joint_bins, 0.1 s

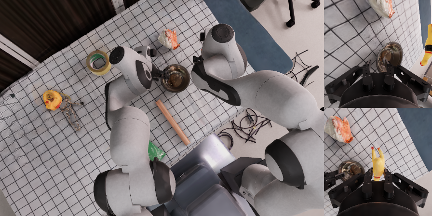R joints 1 13 -6 -130 2 143 -21, 534 -300 115, 0 0 -100, -52 -86 0, 33. L joints -16 48 -10 -85 -25 125 -19, 599 -115 48, -25 -40 -88, -48 -74 47, 44. Camera 315 41 1268, 13 -7 -99, -50 -86 0

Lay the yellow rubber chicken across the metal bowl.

132 132 131 133 127 127 135 0 130 119 129 123 131 124 127 131
